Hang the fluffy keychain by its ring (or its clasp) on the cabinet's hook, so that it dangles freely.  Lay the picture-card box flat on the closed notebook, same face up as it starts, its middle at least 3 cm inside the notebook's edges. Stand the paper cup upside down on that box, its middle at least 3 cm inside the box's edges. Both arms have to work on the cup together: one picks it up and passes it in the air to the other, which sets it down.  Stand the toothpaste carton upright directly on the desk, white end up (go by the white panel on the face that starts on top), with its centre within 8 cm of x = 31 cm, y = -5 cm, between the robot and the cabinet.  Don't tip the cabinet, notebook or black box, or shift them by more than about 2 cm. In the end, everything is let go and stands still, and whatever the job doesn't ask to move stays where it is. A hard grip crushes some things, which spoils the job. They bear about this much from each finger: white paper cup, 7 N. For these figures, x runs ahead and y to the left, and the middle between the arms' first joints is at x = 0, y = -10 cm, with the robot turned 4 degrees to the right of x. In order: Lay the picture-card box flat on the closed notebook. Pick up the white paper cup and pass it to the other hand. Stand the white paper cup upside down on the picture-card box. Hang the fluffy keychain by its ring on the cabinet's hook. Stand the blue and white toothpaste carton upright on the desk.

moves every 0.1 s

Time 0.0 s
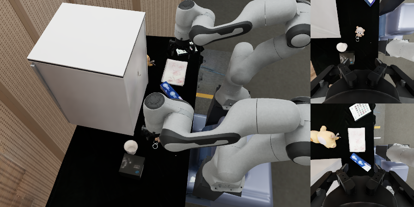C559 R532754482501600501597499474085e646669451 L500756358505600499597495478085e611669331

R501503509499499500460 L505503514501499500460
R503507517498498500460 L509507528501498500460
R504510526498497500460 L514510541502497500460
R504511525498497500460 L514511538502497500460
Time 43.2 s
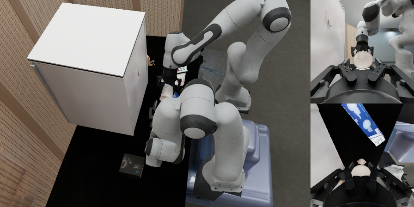C559 R514782440491587452598500482049e618661464 L510774421520478596598500480076e533675354

R508497542503501499500 L495498480489502506460
R507497534 L495495487490501505470
R509499535508501498500 L493494483486502506484
R510502535515501496500 L493497479482503507495
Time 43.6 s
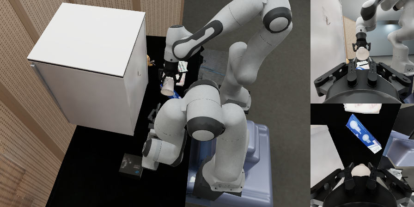C559 R516782453492590458598499481049e620661463 L508777416524492597597503477038e538672351

R511505536521501495500 L493502475478504508500
R511505535523502495500 L492503473477504509500
R510505535524502495500 L492505475476504509500
R509506536525502495500 L493507476476504508500
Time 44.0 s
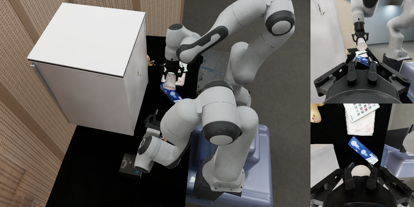C559 R520783465499598482598497479049e622661460 L505781407528519594595505470038e548666346

R508506537525501496500 L494510478476505508500
R508507536524501496500 L495511479476505508500
R508507536524501496500 L495513480476506507500
R508507536524501496500 L495513480476506507500
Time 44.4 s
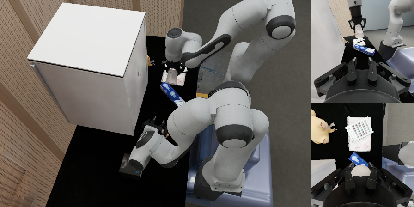C559 R524784478505599510597497477049e622662455 L502786399531546583593505463038e557663342

R507507535524501495500 L494513481476506507500
R507508534524501495500 L493514482476506508500
R507509533523501494500 L493514482476506508500
R506511533522501494500 L493514482476506507500
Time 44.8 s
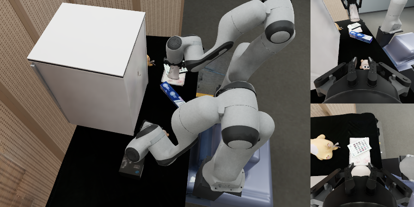C559 R528784491510592538597500475049e620662451 L499792391531569566590502456038e561662341

R505513532522501493500 L493514482476505507500
R504515531521501493500 L494515481476505507500
R502519531521501492500 L495516482477505508500
R501521532520501492500 L497517483477505508500
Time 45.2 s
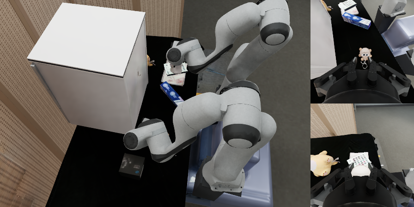C559 R533784504516576563597502474049e614661449 L495798383527586543587498450038e563662342

R499526533518502493500 L500518486478505508500
R496530533515502493500 L503519488480504509500
R492531527510502494500 L505516492484503507500
R490535525506501495500 L508518494486503508500
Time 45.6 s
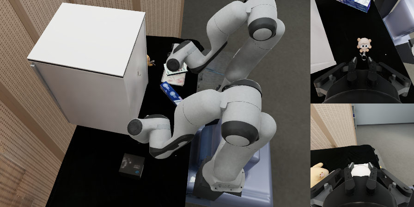C559 R536787517520560577596502473049e603661455 L493803379519595523584495447038e563662343

R489537522503501496500 L509518495487502509500
R490536520502501497500 L510519497488502509500
R491533513500501497500 L510515499491501506500
R491532508499501497500 L511516500491501507500
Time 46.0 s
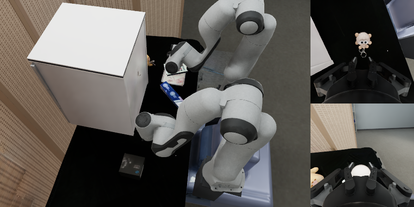C559 R536792524521554581596502473049e594662462 L493807378510599511583497444038e564662345

R490531503498501498500 L509517499491501508500
R490530501498501498500 L509519499491501508500
R491530500497501498500 L510519500492501506500
R492528499497501498500 L509517499494501504500
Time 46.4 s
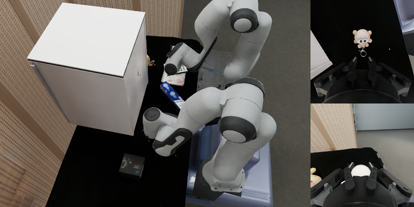C559 R536796526522553582596502473049e589664466 L495810378501600502582501442038e564662345

R492527497496501498500 L507514499497500501500
R493527496496501499500 L505512498
R492528496496501499500 L503511498
R493528496496501499500 L503511498
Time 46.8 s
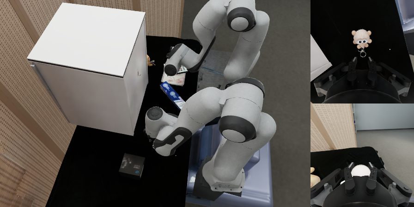C559 R536798527522553582596502473049e587664468 L495811378499600501581501442038e564662346

R493526496496501498500 L503511498
R493524495496501498500 L503510498
R493521495497501498500 L502507498
R493520495497500499500 L500504499
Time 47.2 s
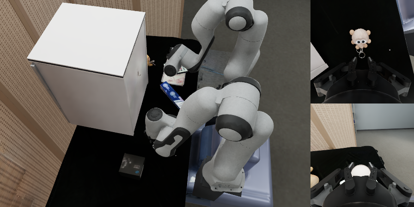C559 R536799527522553582596502472049e585665470 L496813377501600500582500443038e562662347

R493519495497500499500
R493519495497500499500 L498498501
R494519495497501498500 L498497501
R496517495497500498500 L498497501
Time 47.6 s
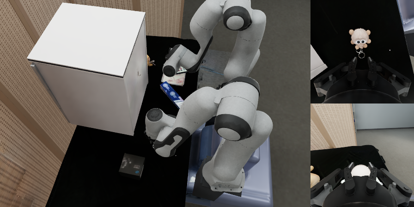C559 R534802526522554581596502472049e583666471 L496814377501600500582500443038e561662347

R499513496498500498500 L498497501
R501507497 L499498500
R501501498
R502499497
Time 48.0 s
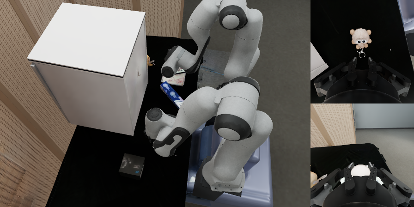C559 R534805526523555580596500472049e580667474 L496813377500600500582500443038e561662347

R502499497
R503499497
R503499498
R503499498
R503499498
R503499498
R503499498
R503499498
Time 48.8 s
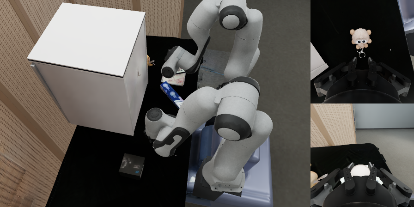C559 R534805526523555580596500472049e580667474 L496813377500600500582500443038e561662347

R503499498
R503498499
R502498500
R501498500
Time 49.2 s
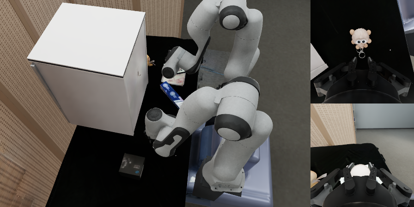C559 R534805525523555580596500472049e580667473 L496814377501600500582500443038e561662347

R500497500
R500497501
R499497501
R499497501
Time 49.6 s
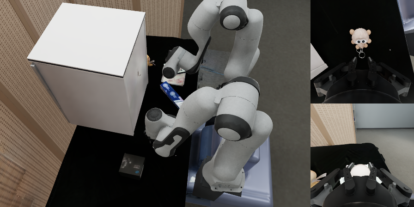C559 R535805525523555580596500473049e581667473 L496814377501600500582500443038e561662347

R498497502
R498497502
R498498502
hold
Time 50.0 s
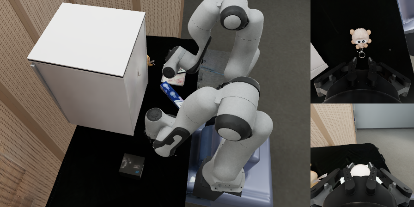C559 R534804525523555580596500473049e581667473 L496813377500600500582500443038e561662347

hold
hold
hold
R500501501499501500536 L499505501
R500501501499501500536 L498509501500499500500
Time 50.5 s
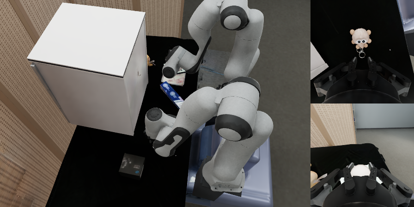C559 R534804525523555580596500472057e581667473 L496813377500600500582500443038e561662347

R499500501499500500534 L498514501
R499500501499500500521 L498518501
R499500501500500499508 L498522501
L498525501
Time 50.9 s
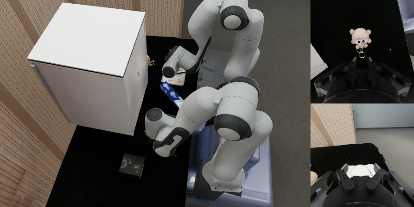C559 R534804525523555580596500472085e582667472 L496814377500600500582500443038e560663348

R497488492496499500500 L498526502
R495477483493498500500 L498526502
R494476484494497501500 L498522502
R494468481492495502500 L497521503
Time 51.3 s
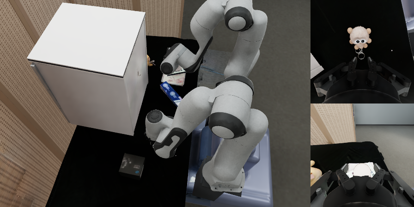C559 R531800522523561576596498472085e587665469 L496818377501600500582499443038e557664349

R497466476488494502500 L496519503
R500470475483493502500 L496519504
R501472478481492503500 L496519504
R503477482480491503500 L496519504
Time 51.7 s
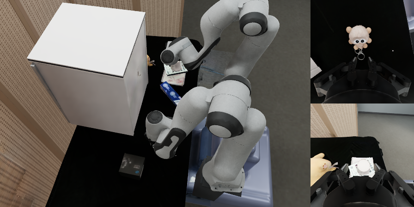C559 R528792515517576563598496479085e599661459 L497819376501600500582499443038e555664350

R505483485479491503500 L496519504
R506489485479492503500 L496518504
R505492483478492502500 L495517505
R504495481478492502500 L495516505
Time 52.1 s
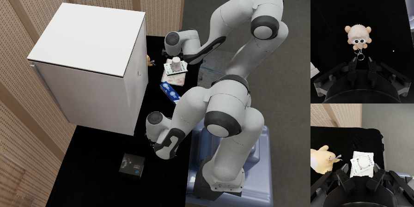C559 R527786513509589544599496487085e611661454 L497821376501600499582499443038e554665351

R502496480478492501500 L495516505
R502496479477492501500 L495516505
R501496479477492501500 L495516505
R502498484484494500500 L495516505
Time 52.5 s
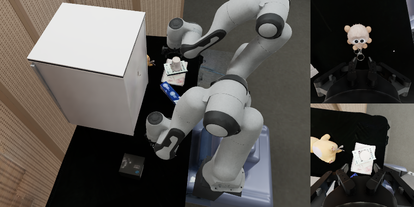C559 R525784509502598522600498496085e616661456 L497821376500600499582499443038e553665352

R502497485486494499500 L495516505
R503498484486495498500 L495515506
R503498483485495498500 L494515506
R502497484485495498500 L494515506
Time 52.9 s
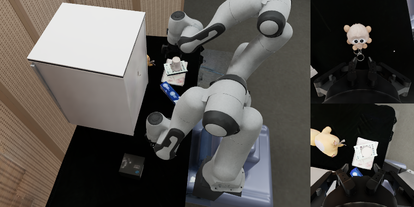C559 R524782507499600508600501501085e618661458 L497822376500600500582500443038e552665352

R502497484485495497500 L494514506
R502497484484494497500 L496514504
R502498485487495497500 L499513501
R503501488491497496500 L500509499
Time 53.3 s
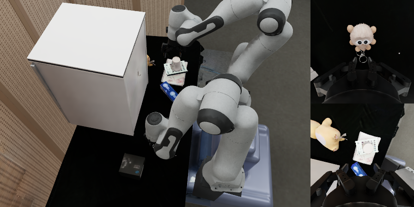C559 R524779505497600495600503505085e619661460 L495824378500600500583500444038e549667354

R503504490495498496500 L501505498
R500500500500500500500 L500500500
R500500500
hold
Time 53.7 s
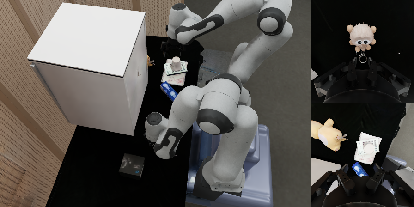C559 R523778506495600494600505505085e619661460 L495824378500600500583500444038e549667354

R503502497
R504504495
R505504495
R505504495
R505504495 L500499500
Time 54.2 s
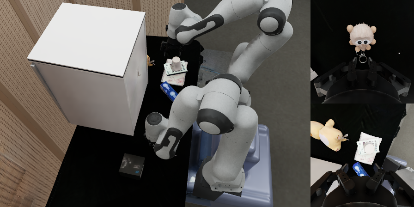C559 R523778505495600494600505505085e620661460 L495824378500600500583500444038e549667354

R505504496 L500498500
R504503498 L500498500500500500483
R503502500 L500498500500500500483
R502501501 L500498500500500500484
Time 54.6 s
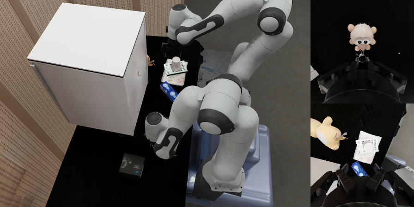C559 R524779504496600493600504506085e620661460 L495824378500600501583501444026e549667354

L500500500
L500500500500500500495
L500500500500500500495
hold
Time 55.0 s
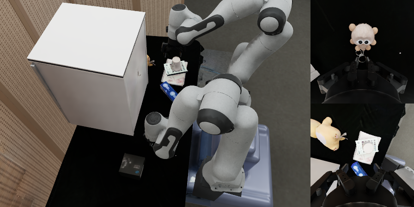C559 R524779505497600494600504506085e620661461 L494824378500600501583501444026e549667354

hold
L502500499
L502500499
L504494498
L506487497
L509473502
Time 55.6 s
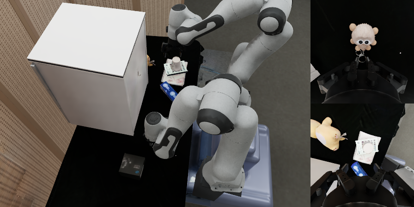C559 R524779505497600494600503506085e620661461 L494824379500600501583501444026e550667354

L511459506498500501490
L514442511493500504490
L516429516488500509490
L518422518484500513490
